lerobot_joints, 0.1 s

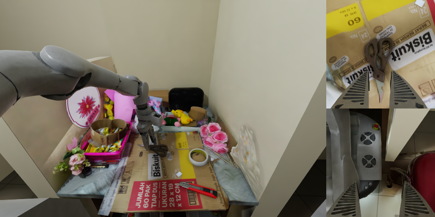R joints -165 1 8 -142 1 -42 7, -201 -270 -166, 34 0 -94, 0 -100 0, 119. L joints -17 15 135 -60 -43 5 -61, 333 110 35, -4 -7 -100, -92 39 1, 59. Base. Camera -249 22 567, 89 1 -46, -2 -100 -5
{"right_j1.pos": -164.6, "right_j2.pos": 0.9, "right_j3.pos": 7.9, "right_j4.pos": -142.4, "right_j5.pos": 0.9, "right_j6.pos": -42.0, "right_j7.pos": 7.5, "right_grip.pos": 99, "left_j1.pos": -17.5, "left_j2.pos": 15.0, "left_j3.pos": 135.4, "left_j4.pos": -60.0, "left_j5.pos": -42.8, "left_j6.pos": 5.3, "left_j7.pos": -61.3, "left_grip.pos": 49, "forward.pos": 0.0, "left.pos": 0.0, "turn_left.pos": 0.0}

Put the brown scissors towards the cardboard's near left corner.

{"right_j1.pos": -164.6, "right_j2.pos": 0.9, "right_j3.pos": 7.9, "right_j4.pos": -142.4, "right_j5.pos": 0.9, "right_j6.pos": -42.0, "right_j7.pos": 7.5, "right_grip.pos": 99, "left_j1.pos": -16.4, "left_j2.pos": 14.8, "left_j3.pos": 135.5, "left_j4.pos": -59.2, "left_j5.pos": -42.5, "left_j6.pos": 5.1, "left_j7.pos": -60.7, "left_grip.pos": 50, "forward.pos": 0.0, "left.pos": 0.0, "turn_left.pos": 0.0}
